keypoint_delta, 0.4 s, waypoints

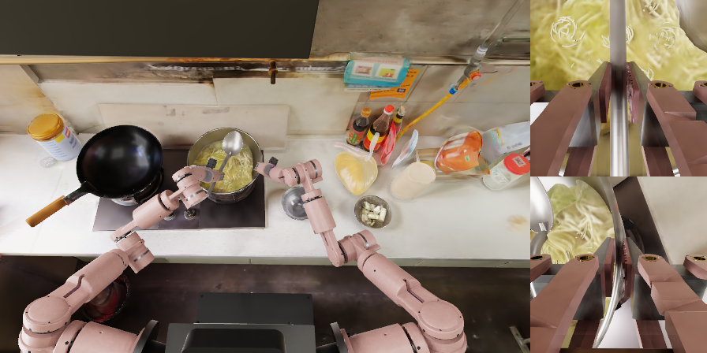R -17 1096 610, -28 80 52, 84 47 -27, 7. L -176 1093 591, 17 86 48, 94 0 -34, 12. Camera 1258, 0 88 47, 100 0 0

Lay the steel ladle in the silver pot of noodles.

R501500501505503498494497502 L501501501486502502510502494
